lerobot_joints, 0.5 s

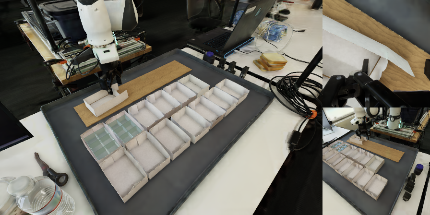R joints -4 13 -14 -155 21 169 -69, 367 -147 19, 1 0 -100, -52 86 0, 77. Camera 919 -362 469, -52 47 -72, 66 75 1
{"j1.pos": -3.8, "j2.pos": 12.8, "j3.pos": -14.0, "j4.pos": -155.4, "j5.pos": 20.8, "j6.pos": 169.0, "j7.pos": -68.6, "grip.pos": 87}

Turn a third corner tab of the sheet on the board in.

{"j1.pos": -3.1, "j2.pos": 15.9, "j3.pos": -14.6, "j4.pos": -152.4, "j5.pos": 22.0, "j6.pos": 168.3, "j7.pos": -64.5, "grip.pos": 55}
